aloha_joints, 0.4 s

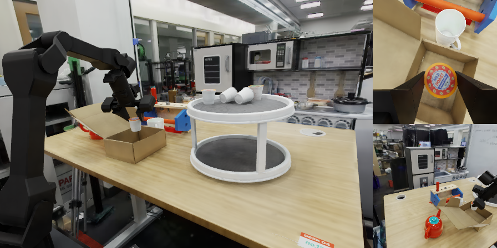R joints 19 110 97 -50 0 -1, 446 151 121, 44 15 -89, 33 -94 0, 45. Camera -94 -424 318, 80 52 -29, 52 -85 -7
[0.326, 1.918, 1.699, -0.872, -0.003, -0.016, 0.52]

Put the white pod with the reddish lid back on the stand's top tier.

[0.186, 1.909, 1.840, -0.969, -0.005, -0.010, 0.45]
